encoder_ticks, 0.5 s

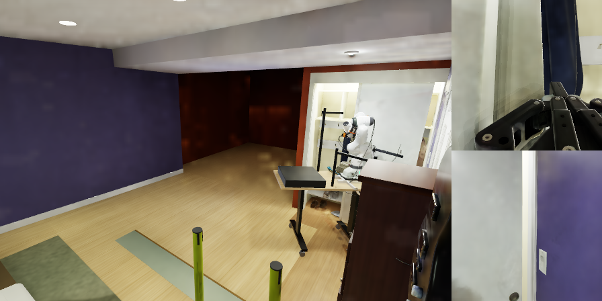R joints 64 -26 13 -146 -64 160 84, 536 -136 433, 62 -52 -58, 64 77 0, 0. Camera -2634 1396 1067, 96 5 -26, 5 -100 0
2777,1758,2198,385,1315,3874,3008,0

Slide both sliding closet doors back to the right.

2768,1684,2111,333,1349,3891,2919,0
